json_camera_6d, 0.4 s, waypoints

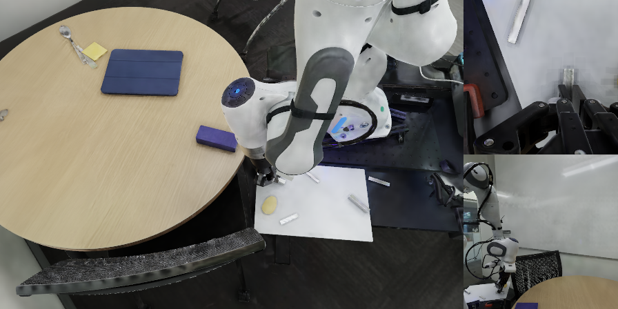R 116 60 855, 31 50 81, -44 83 -35, 10. Camera 848, 0 -46 -89
{"arm": {"position": [0.116, 0.060, 0.855], "rotation": [0.844, 0.244, -0.478, -0.437, 0.829, -0.349], "gripper": 0.010}}

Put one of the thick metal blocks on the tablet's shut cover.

{"arm": {"position": [0.103, 0.048, 0.832], "rotation": [0.843, 0.248, -0.478, -0.438, 0.831, -0.342], "gripper": 0.000}}
